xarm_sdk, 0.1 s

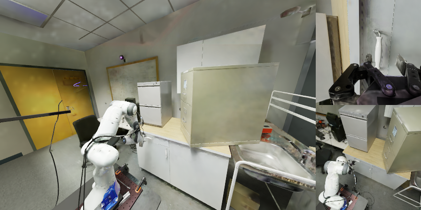R 595 193 -57, 89 -1 -45, -45 -3 -89, 52. Camera -168 -561 658, 80 55 -24, 55 -83 -6
arm.set_servo_cartesian([594.8, 193.0, -57.1, -117.0, -1.9, -89.6])
arm.set_gripper_position(545)

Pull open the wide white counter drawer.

arm.set_servo_cartesian([600.1, 198.7, -55.5, -117.4, -1.1, -88.6])
